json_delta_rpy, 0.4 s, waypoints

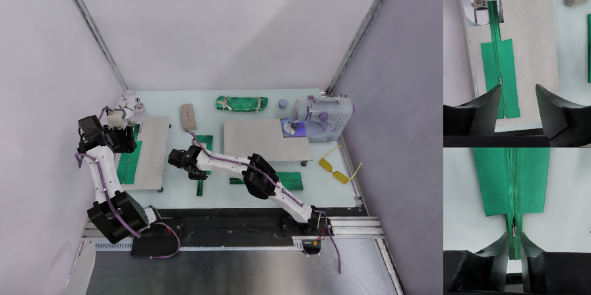R 216 136 35, 37 -4 -93, -5 -100 3, 16. L 289 416 203, 69 -6 -72, -8 -100 1, 54. Camera -183 19 958, 51 2 -86, 0 -100 -2

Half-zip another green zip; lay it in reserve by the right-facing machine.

{"right": {"position": {"x": 4.5, "y": -0.7, "z": -4.8}, "rotation": {"roll": 0.8, "pitch": -0.3, "yaw": 0.9}}, "left": {"position": {"x": 1.4, "y": 0.1, "z": 1.3}, "rotation": {"roll": 0.0, "pitch": -0.4, "yaw": -0.1}}}
